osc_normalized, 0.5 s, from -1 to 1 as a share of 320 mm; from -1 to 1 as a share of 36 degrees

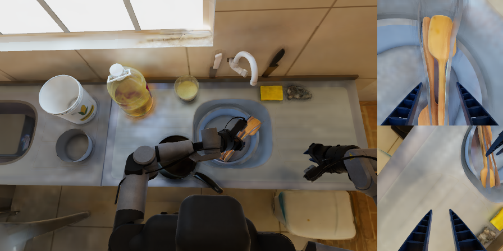R 308 -437 110, 18 17 -97, 70 67 24, 30. L 415 -181 -46, 30 -52 -80, -67 -71 20, 60. Camera 150 -15 1054, 29 7 -95, 2 -100 -7

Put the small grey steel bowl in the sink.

[0.000, 0.000, 0.000, 0.000, 0.000, 0.000, 0.41, -0.012, 0.020, 0.050, 0.001, -0.004, 0.001, -0.19]
